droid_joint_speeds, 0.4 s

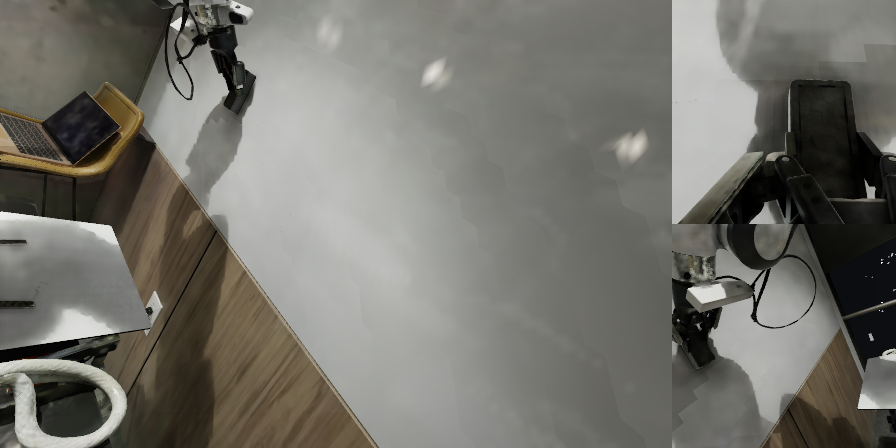R joints 17 13 19 -100 -49 143 65, 659 386 443, 70 2 -71, -2 100 1, 47. Camera 171 -441 464, 85 48 -22, 52 -66 54

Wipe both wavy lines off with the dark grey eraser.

[0.07, 0.08, 0.01, 0.12, -0.01, -0.09, 0.02, 0.93]
